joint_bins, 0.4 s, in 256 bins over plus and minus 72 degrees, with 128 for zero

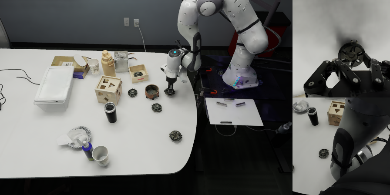R joints -5 43 -6 -139 -51 183 42, 403 -6 38, 0 0 -100, 3 100 0, 58. Camera 533 977 1140, 3 -64 -77, -100 -4 0

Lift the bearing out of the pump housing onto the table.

128 128 128 128 128 128 128 70
